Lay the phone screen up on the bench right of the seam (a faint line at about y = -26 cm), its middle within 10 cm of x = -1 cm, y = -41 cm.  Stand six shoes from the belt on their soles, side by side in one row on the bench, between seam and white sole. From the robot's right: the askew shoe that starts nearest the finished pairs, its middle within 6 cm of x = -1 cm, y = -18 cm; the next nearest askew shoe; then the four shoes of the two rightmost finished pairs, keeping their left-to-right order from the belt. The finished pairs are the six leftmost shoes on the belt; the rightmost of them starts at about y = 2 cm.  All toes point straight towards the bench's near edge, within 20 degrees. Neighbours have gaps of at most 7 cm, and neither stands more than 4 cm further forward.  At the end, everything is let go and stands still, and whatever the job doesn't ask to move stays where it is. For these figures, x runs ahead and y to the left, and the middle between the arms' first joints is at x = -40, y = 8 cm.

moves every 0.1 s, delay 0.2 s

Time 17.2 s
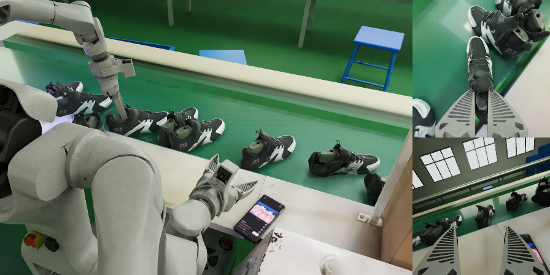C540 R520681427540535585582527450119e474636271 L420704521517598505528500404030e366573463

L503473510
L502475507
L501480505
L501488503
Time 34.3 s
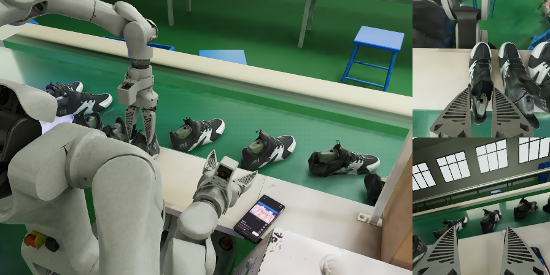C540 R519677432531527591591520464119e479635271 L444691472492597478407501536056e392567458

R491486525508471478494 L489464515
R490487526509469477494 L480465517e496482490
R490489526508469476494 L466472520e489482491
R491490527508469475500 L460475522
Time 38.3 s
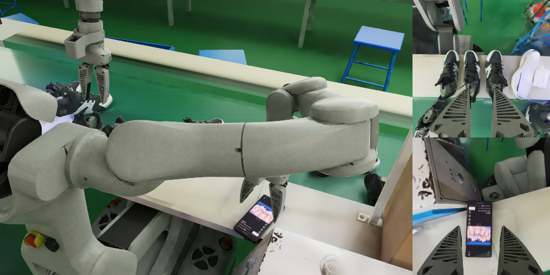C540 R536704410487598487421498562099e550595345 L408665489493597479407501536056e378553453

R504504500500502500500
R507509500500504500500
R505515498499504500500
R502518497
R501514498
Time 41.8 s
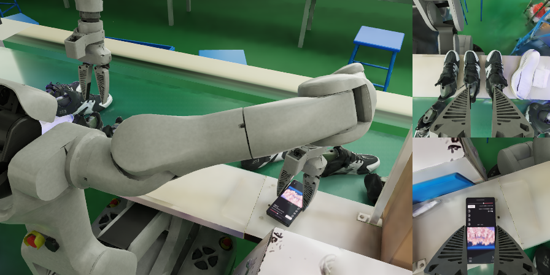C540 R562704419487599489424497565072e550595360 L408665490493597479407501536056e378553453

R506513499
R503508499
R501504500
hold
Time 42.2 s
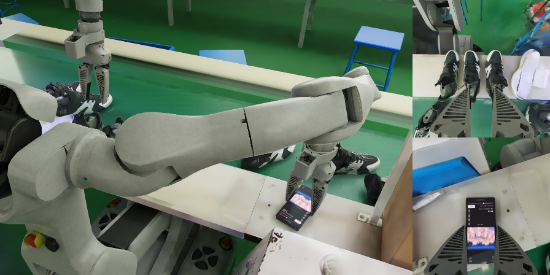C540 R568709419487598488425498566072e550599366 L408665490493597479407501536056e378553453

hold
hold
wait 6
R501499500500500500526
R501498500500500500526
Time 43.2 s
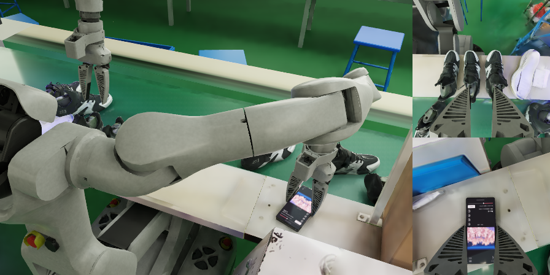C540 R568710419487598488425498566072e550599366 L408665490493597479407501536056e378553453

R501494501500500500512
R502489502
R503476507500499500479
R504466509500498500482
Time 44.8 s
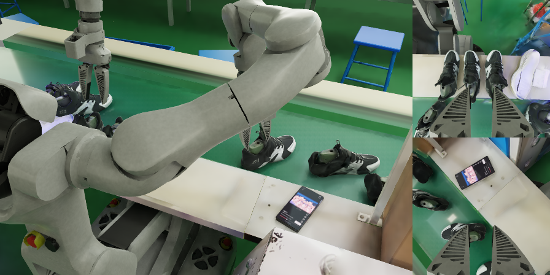C540 R533681457516599503414515451058e540578385 L408665490493597479407501536057e378553453

R449498542495455493500
R451499541494456494500
R452501540493457494500
R453503540493457495500
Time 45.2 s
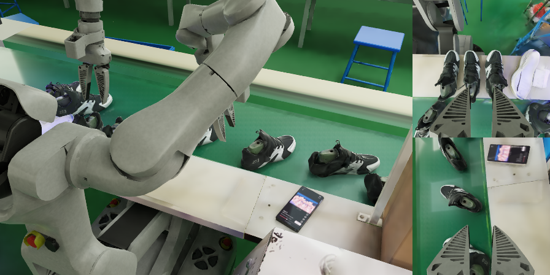C540 R512683472521597507462515409058e527570398 L408665490493597479407501536057e378553453

R453506539493458497500
R454510537492459498500e468509525
R459510533492463499500e469513525
R463508530493466500500
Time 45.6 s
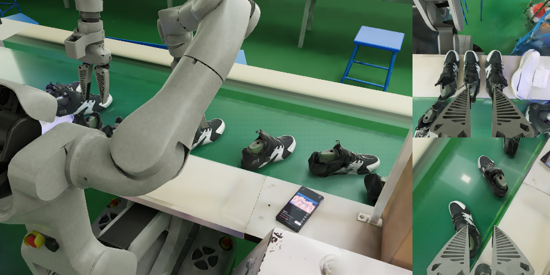C540 R493683488521597512524506403058e515570408 L408665490493597479407501536057e378553453

R475508520495477500500
R482507512496486501500
R492503507498494500500e486502506
R498502503e490494502
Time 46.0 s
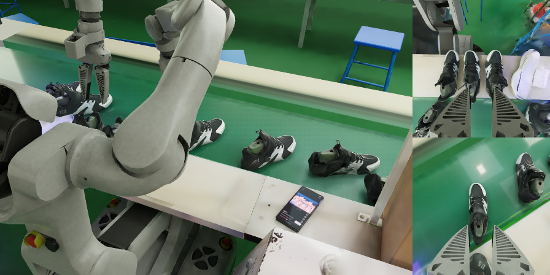C540 R481686498517598511561499420058e505576416 L408665490493597479407501536057e378553453

R500497503
R500497503
R501498502
R501499501
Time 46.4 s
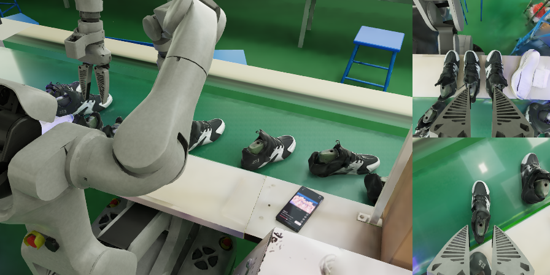C540 R479687499517598510563497423058e502577418 L408665490493597479407501536057e378553453

R501499501
hold
hold
hold
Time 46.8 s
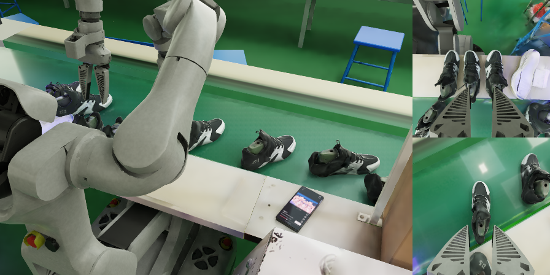C540 R479687499517598511563498422058e502577418 L408665490493597479407501536057e378553453

R501507501500499500500
R502515502
R504528502500497500500
R504537502500496500500e494513506
R503536501e491513507
R499529502
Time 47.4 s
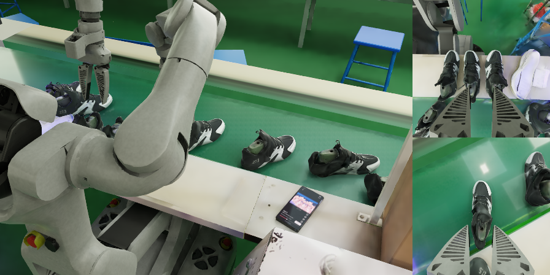C540 R481694501516598512565498424058e502580419 L408665490493597479407501536057e378553453

R499520501
R500513499
R500507500500500500493
R501505500500500500493
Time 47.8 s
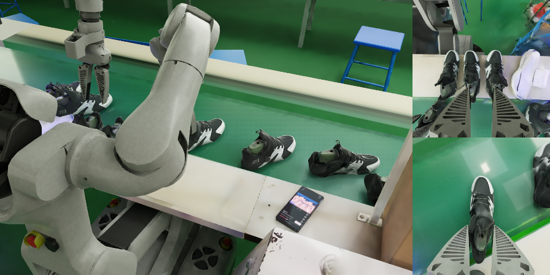C540 R481703502516598512566498425058e500584420 L408665490493597479407501536057e378553453

R502503500500500500460
R502503500500500500461e496498501
R501502500500500500481e495498501
R500500500500500500484
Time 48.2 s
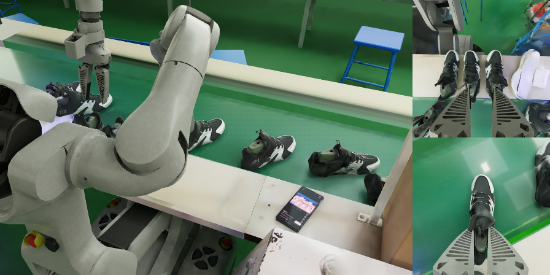C540 R481704501515598512566499425030e500585421 L408665490493597479407501536057e378553453

R500500500500500500483
R501501500500500500483
hold
R502500502
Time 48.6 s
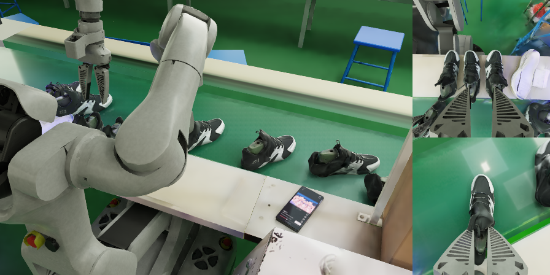C540 R481704501515598511566499425029e499584421 L408665490493597479407501536057e378553453

R504498504
R507495507
R509492509
R508485508
R506479506
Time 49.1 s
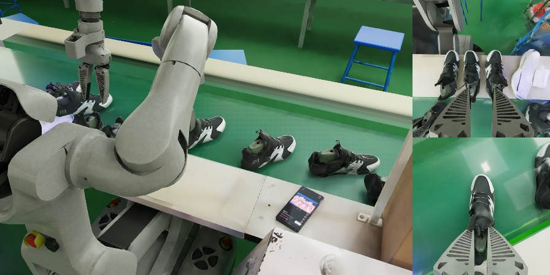C540 R482703503515598512566499425029e500585421 L408665490493597479407501536057e378553453

R502479504
R500480504e494488499
R499488502e494491500
R500493503
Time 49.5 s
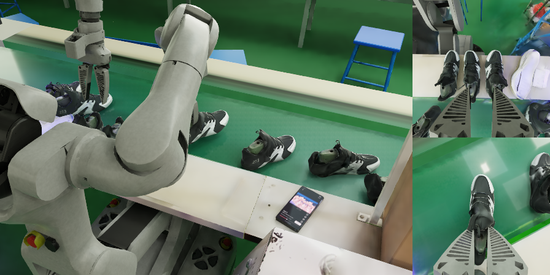C540 R485696505515598511566498425029e500585421 L408665490493597479407501536057e378553453

R499498502
hold
hold
hold
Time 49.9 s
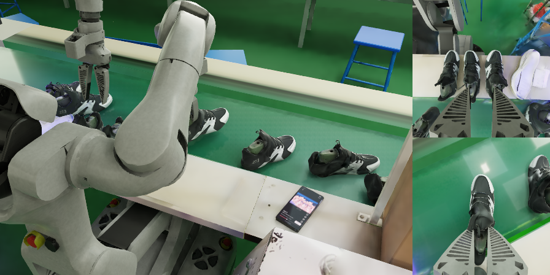C540 R485694505515598511566498425029e499582420 L408665490493597479407501536057e378553453

hold
R499492500
R498485499
R498470495500501499490
R498458492500502499490
R500451491503509499490
R503450489505516498490
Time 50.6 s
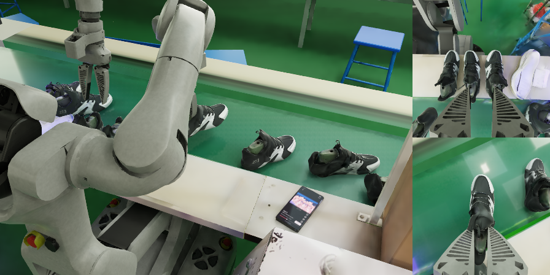C540 R483686504516598511566498425029e498576418 L408665490493597479407501536057e378553453

R505460486505524498490e485454480
R506471485506530499490e481463483
R508483485505533498490
R507490485503534500490
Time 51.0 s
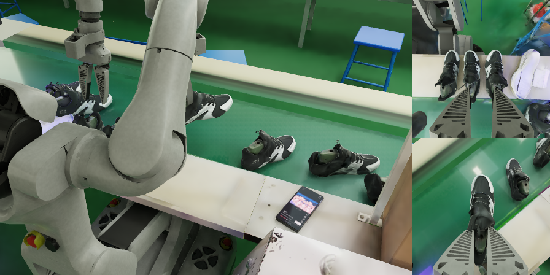C540 R483670499518598511543503410029e495561412 L408665490493597479407501536057e378553453

R505497484502534501490
R506499485502534501490
R505498486502534501490
R505499486502534502490
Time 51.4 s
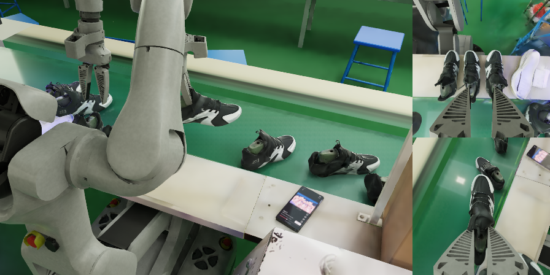C540 R484667493521598506495507400029e490556410 L408665490493597479407501536057e378553453

R503502484502534502490e503515509
R503503484502534502490e506518511
R501508479500536503490
R499509477499535503490
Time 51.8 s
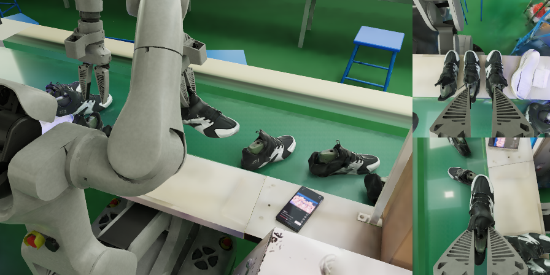C540 R484667487519598499449509415029e488560413 L408665490493597479407501536057e378553453

R492513473499535503490
R491514471499535503490
R491515469498535503490
R493514470498537503490
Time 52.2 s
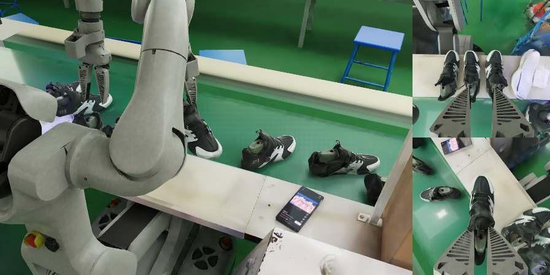C540 R482670479511599492413506450029e489565416 L408665490493597479407501536057e378553453

R489516470498540503490e475473488
R485518471498545503490e471471487
R485524475498547502490e488477488
R485529479498549502490e503483489
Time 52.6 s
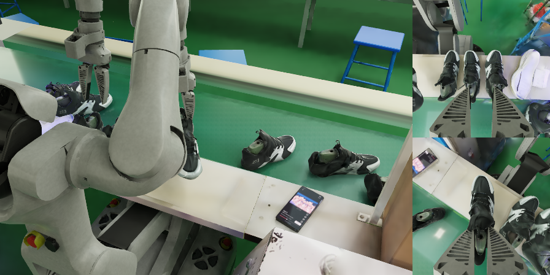C540 R479676469503599485401500484029e488563415 L408665490493597479407501536057e378553453

R489533482497545502490e510491493
R494535483496540501490e514498497
R499531486496528500490e516503500
R503524489497513500490
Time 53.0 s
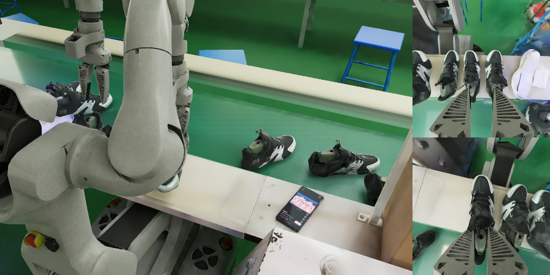C540 R473685464494599484402497521029e487559413 L408665490493597479407501536057e378553453

R501514494498503500490
R498506497
R498503499e514505499
R499502499e515504499
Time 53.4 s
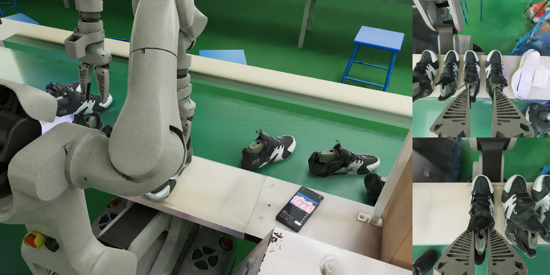C540 R474692461491598483407499538029e491561413 L408665490493597479407501536057e378553453

R500502498
R501502497
R499501498
R500501498
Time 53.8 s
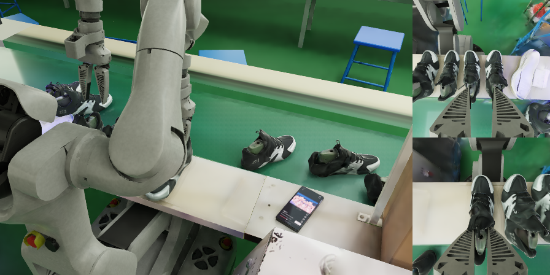C540 R474693462492598483408499538029e494562413 L408665490493597479407501536057e378553453

hold
hold
hold
hold
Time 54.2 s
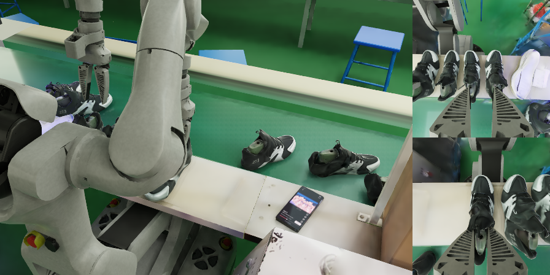C540 R474693461491598483408499538029e494562413 L408665490493597479407501536057e378553453

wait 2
R499499500500500501530
R499498500500500501530
R500494502500500500522
R501490504e518503496
R504479508e525503494
